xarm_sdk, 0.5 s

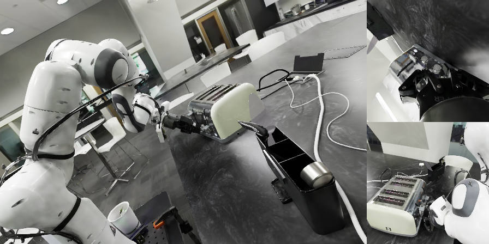R 480 330 60, 62 -48 -62, -8 75 -66, 48. Camera 311 -536 407, 13 94 -30, 84 -27 -47
arm.set_servo_cartesian([480.4, 330.0, 60.4, -133.2, 25.2, -149.6])
arm.set_gripper_position(470)

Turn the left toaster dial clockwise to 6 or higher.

arm.set_servo_cartesian([481.0, 331.1, 55.6, -132.8, 23.4, -149.9])
